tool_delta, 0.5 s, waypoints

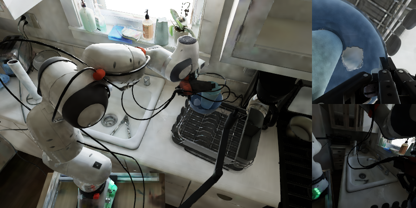R 164 787 641, 14 99 1, -99 14 -7, 3. Camera 1014, 0 79 61, 100 0 0

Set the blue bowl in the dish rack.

R598441561502500501497
